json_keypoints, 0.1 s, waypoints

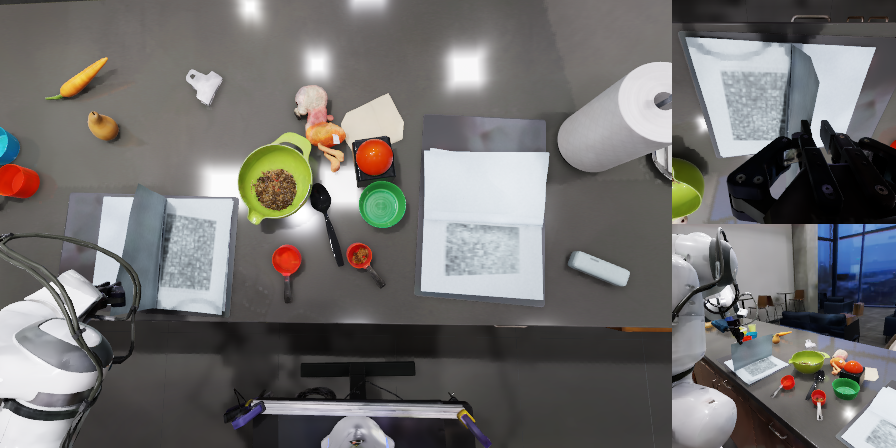R 422 501 192, 22 16 -96, 4 98 18, 19. Camera 448 -16 867, 13 6 -99, -4 -100 -6
{"arm": {"points": [395.0, 480.9, 306.9, 421.1, 481.3, 188.2, 422.5, 519.9, 195.1]}}

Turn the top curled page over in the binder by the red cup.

{"arm": {"points": [408.6, 542.1, 290.5, 435.7, 537.2, 172.0, 437.8, 576.9, 177.6]}}
